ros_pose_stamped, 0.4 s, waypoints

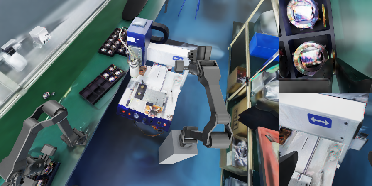R 354 -309 283, 76 0 -65, -1 -100 0, 86. L -135 437 68, 18 12 -98, 93 -35 13, 1. Camera -184 -42 875, 51 1 -86, 2 -100 0
right_pose: {position: {x: 0.3544, y: -0.3089, z: 0.2828}, orientation: {x: 0.907, y: -0.004, z: 0.420, w: 0.001}}
right_gripper: {position: 0.0858}
left_pose: {position: {x: -0.1345, y: 0.4365, z: 0.0680}, orientation: {x: 0.814, y: 0.571, z: 0.111, w: 0.002}}
left_gripper: {position: 0.0014}

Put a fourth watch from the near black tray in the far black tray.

right_pose: {position: {x: 0.3541, y: -0.3083, z: 0.2838}, orientation: {x: 0.907, y: -0.003, z: 0.421, w: 0.000}}
left_pose: {position: {x: -0.1352, y: 0.4369, z: 0.0521}, orientation: {x: 0.814, y: 0.570, z: 0.111, w: 0.000}}
left_gripper: {position: 0.0000}
